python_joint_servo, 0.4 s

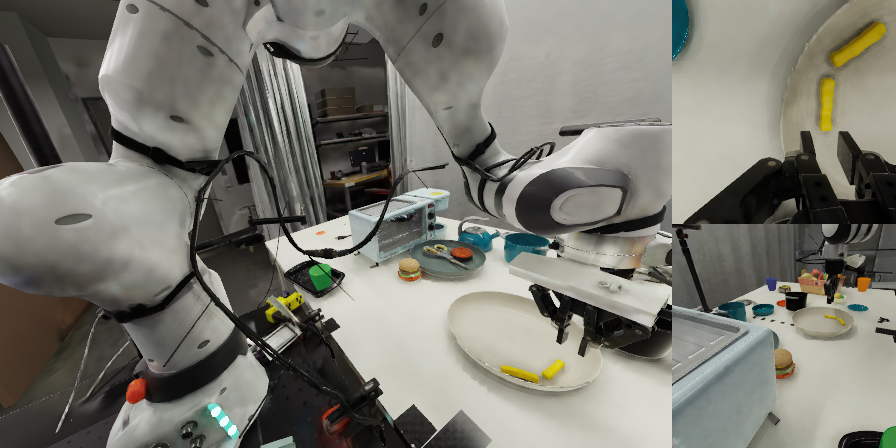R joints -11 35 -13 -115 14 149 -29, 545 -244 83, 0 0 -100, 7 100 0, 23. Camera 100 -331 457, 39 86 -32, 87 -46 -16
arm.servo_j([-0.186, 0.604, -0.230, -2.008, 0.247, 2.597, -0.510])
arm.gripper.move(0.023)

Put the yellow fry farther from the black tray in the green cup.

arm.servo_j([-0.187, 0.652, -0.204, -2.047, 0.276, 2.684, -0.530])
arm.gripper.move(0.024)
